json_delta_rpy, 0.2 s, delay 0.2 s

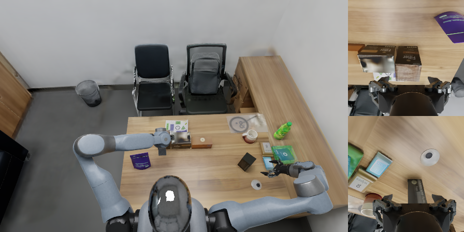R 341 -603 132, 42 42 -81, -68 73 3, 103. L 525 57 211, 51 2 -86, -4 100 0, 103. Camera -89 -14 1349, 57 0 -82, -1 -100 -1

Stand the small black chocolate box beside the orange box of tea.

{"right": {"position": {"x": 4.4, "y": 11.1, "z": -3.2}, "rotation": {"roll": 1.9, "pitch": -3.1, "yaw": 0.0}, "grip": 1.00}, "left": {"grip": 1.00}}
